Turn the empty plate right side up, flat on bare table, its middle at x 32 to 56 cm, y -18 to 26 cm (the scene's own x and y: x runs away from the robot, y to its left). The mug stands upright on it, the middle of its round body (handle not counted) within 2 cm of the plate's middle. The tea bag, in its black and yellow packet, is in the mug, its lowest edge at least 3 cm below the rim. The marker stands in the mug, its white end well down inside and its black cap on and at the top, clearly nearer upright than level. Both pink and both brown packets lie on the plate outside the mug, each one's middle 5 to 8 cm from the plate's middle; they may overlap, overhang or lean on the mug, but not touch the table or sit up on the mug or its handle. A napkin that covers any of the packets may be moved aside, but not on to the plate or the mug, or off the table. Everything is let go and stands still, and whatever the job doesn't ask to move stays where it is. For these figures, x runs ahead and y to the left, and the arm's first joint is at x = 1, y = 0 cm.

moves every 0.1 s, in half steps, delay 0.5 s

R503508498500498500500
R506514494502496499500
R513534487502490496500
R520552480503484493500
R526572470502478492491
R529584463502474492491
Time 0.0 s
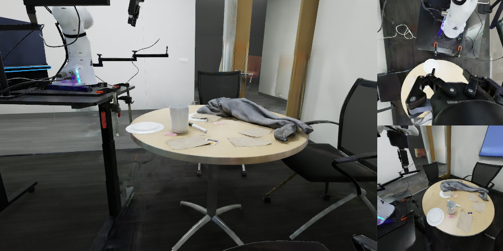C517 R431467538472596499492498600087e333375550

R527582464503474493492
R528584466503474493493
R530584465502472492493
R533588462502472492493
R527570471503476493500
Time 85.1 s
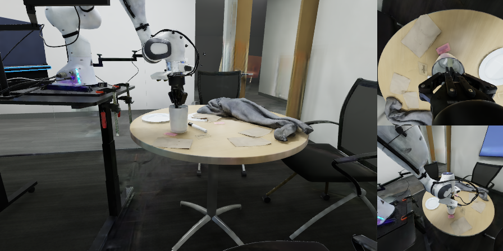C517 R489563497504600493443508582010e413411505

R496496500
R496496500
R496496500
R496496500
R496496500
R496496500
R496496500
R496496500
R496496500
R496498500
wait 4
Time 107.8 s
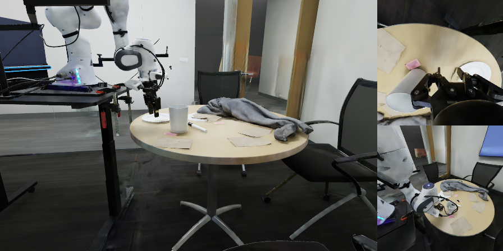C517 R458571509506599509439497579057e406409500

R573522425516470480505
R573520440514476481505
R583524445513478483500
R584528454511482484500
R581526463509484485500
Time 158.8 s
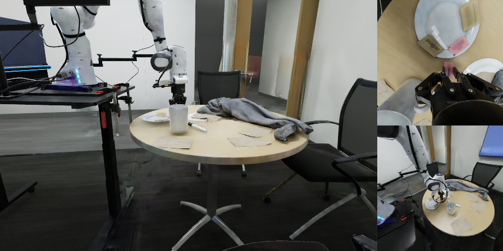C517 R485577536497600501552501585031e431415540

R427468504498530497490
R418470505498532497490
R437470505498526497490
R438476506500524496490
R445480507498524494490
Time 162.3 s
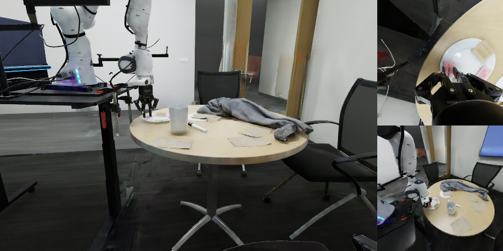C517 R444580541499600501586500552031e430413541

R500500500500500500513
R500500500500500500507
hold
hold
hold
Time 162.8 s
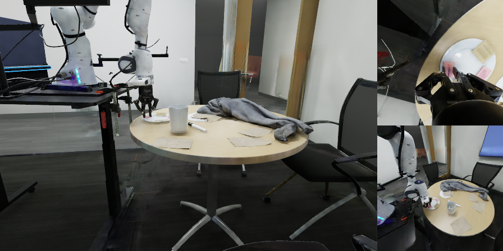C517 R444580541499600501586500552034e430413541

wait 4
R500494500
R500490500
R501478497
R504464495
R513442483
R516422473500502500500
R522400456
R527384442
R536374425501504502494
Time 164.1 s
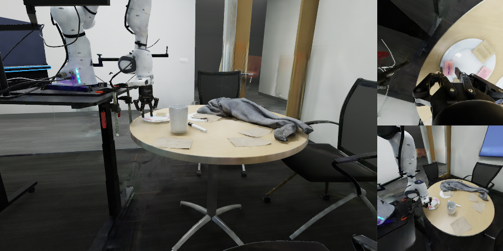C517 R445580541500600501586500552044e429411541

R544370416501504502494
R542386417501504502494
R541406422
R540424429504500502500
R527450452
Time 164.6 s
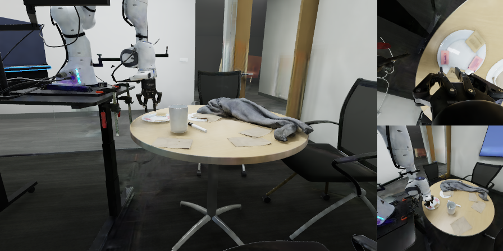C517 R452568534502600500586498550043e422402539

R529460448
R534466445502500503500
R545466436
R536470449
R538478440
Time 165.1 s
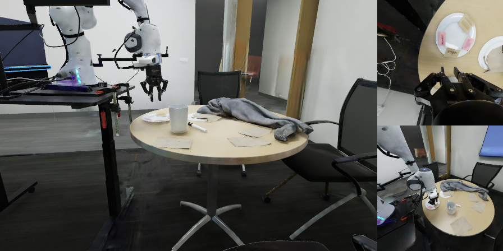C517 R461553520503600501588497548037e411391537

R539486438500500504500
R541492434
R529498448
R527506452
R522510460
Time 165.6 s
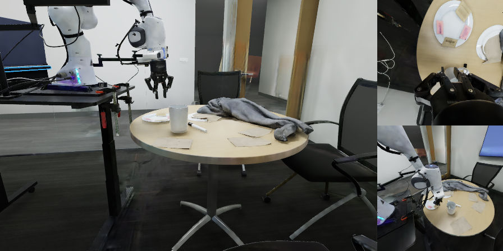C517 R469548509504600502588495547037e409390533

R523510462500498504500
R520508464
R512506471
R511506476
R509504480
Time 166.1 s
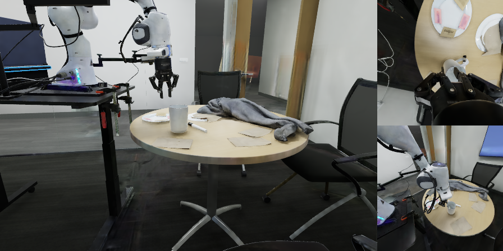C517 R475546500505600502589495546037e410391530

R510504482
R508504483
R506506484
R503506486
R501508487
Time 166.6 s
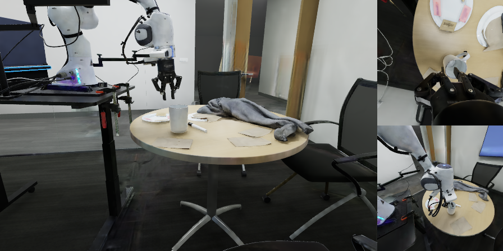C517 R479547495505600502589495546037e412394527

R499506491
R498504494
R497502495
R496500498
R495500496
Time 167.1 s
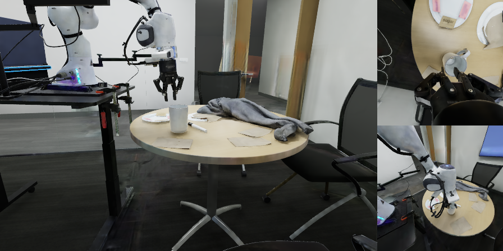C517 R481548493505600502589494546037e413396526

R495500496
R496500498
hold
hold
hold
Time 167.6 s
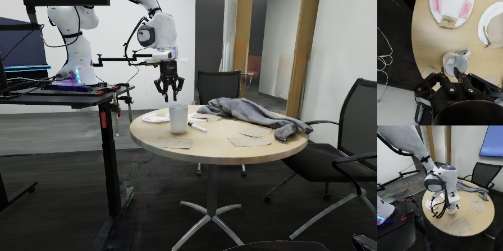C517 R481549492503600503588496547037e413396526

hold
R501512502
R500524500
R500538500499502498500
R502546496
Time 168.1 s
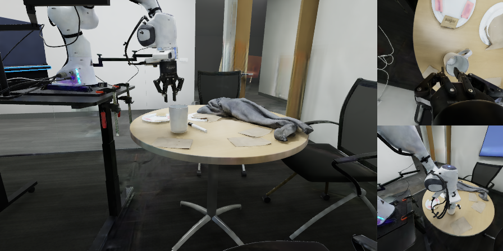C517 R481549491503600503588497547037e413397525

R507546496
R507540496
R510532496
R510522496
R510518496
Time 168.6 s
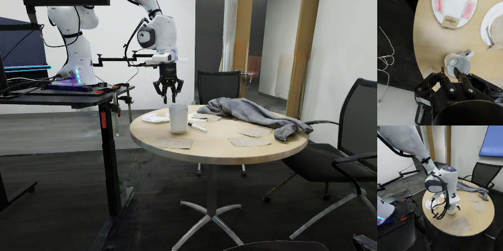C517 R480552492501600503588497547037e415398525

R510518496
R511520498
R509520499
R509516499
R509510499
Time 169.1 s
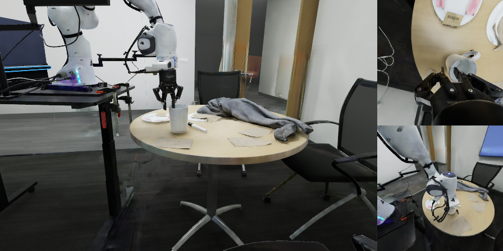C517 R479558491501600502589498546037e418402523

R509504499
R509500499
R509500499501502494462
R507500500501502494462
R504500502501502497466
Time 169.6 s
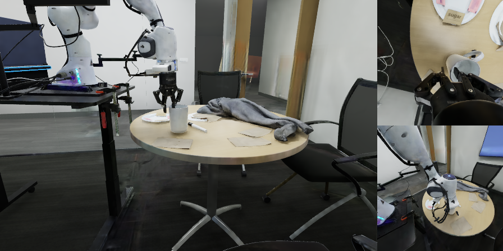C517 R479561491501600502589498546037e419404523

R501502502502500499476
R499500503500500500486
R499500503500500500494
R498500501500498500494
R498500501500498500494
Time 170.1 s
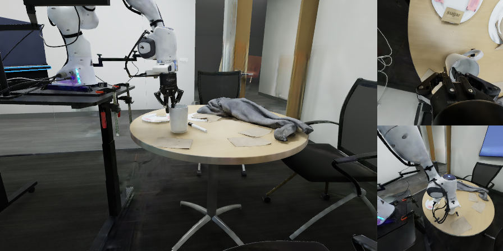C517 R480561491503600502589497546018e419405522

hold
hold
hold
hold
hold
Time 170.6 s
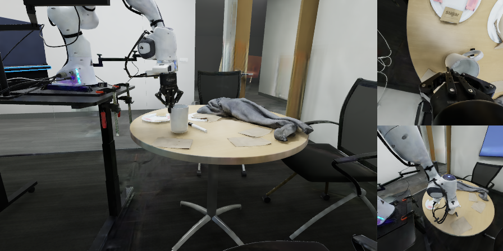C517 R481561491503600502589496545006e419405522

hold
hold
hold
hold
hold
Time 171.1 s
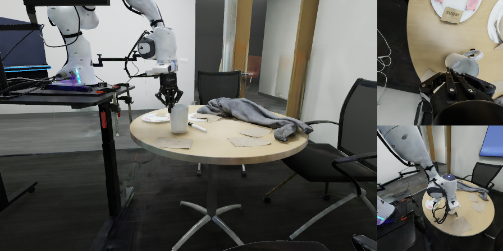C517 R481561491503600502589496546006e419405522

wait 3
R498498501
R498494501
R498484501
R498472501
R496456505
R495440508
R486428523
R478420536500498500494
R464428556
R452436570501498502494
R455446567
R455456571
R456462573498502497494
R455466578
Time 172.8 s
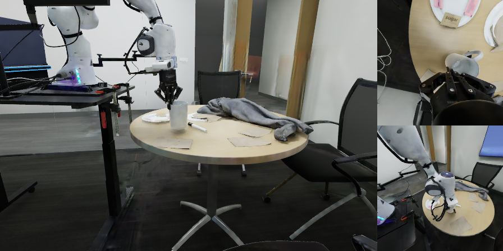C517 R479556496503600503588496548006e417400525

R465466565498502497494
R466466566498502497494
R466466566500500496494
R463466576
R469466563
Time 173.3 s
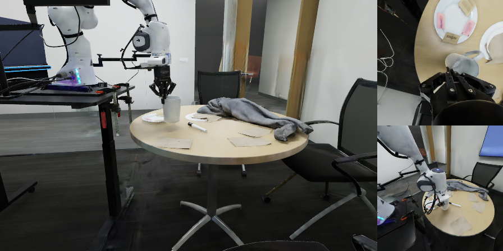C517 R470554509501600503586497551006e413394531

R468468565500502496494
R468468570
R466470576498502494494
R476470560
R476474560498502494494
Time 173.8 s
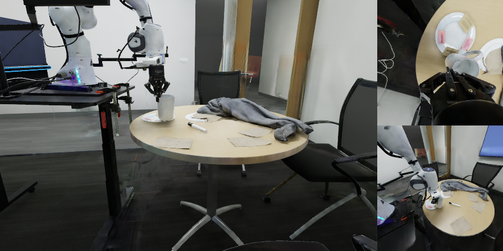C517 R462554522501600503585498553006e412392536

R479478556500502496494
R485480547
R489490542
R495496537500504496494
R502498525498504494494
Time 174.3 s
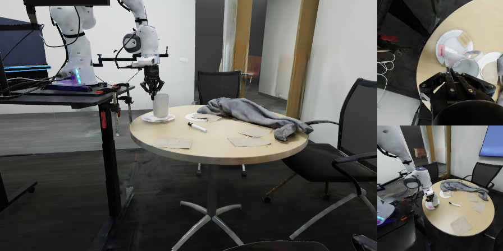C517 R455555534501600503584498555006e411390541

R508506516500504496494
R513510509500504496494
R515512505500506496494
R519510504501506494494
R522510505501506494494
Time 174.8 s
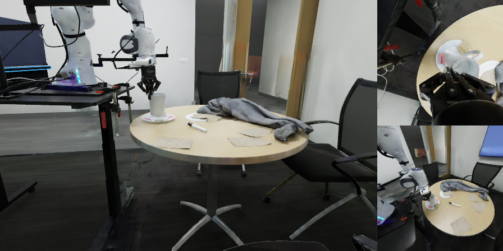C517 R449556543501600503583498556006e411390545

R525510506501506494494
R527510502502506496494
R527508502502506496494
R527504502502506496494
R526504500502506496494
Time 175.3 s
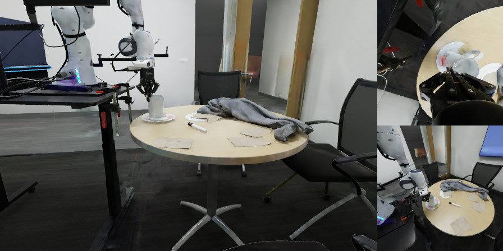C517 R447559544501600502582498557006e414392545

R524504501502506496494
R524504501501506497494
R523504502
R523504502
R520504502
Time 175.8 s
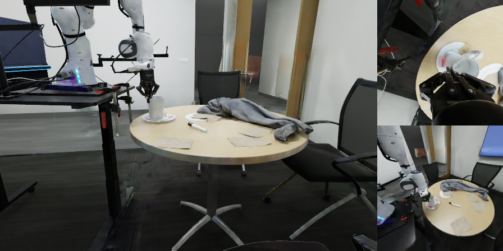C517 R448561544501600502582498557006e416394545

R514502503
R507502503
hold
hold
hold
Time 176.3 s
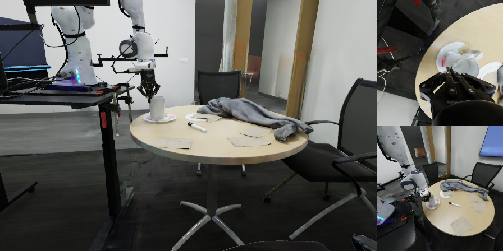C517 R450561544503600502583497555006e416394545

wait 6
R497502502501498502522
R497502502501498502522
R497502502500498500521
R499498498500500500511
R502494496
